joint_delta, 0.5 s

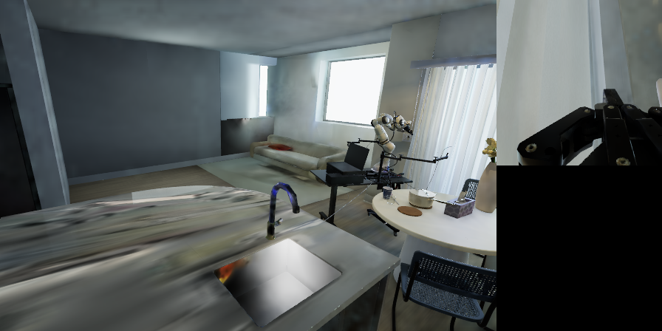R joints -15 -33 40 -137 -11 148 44, -206 516 477, 14 69 -71, -98 20 0, 1. Camera 2822 -2264 1034, -95 15 -28, 16 99 0

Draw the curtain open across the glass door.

R457576383503482581383499
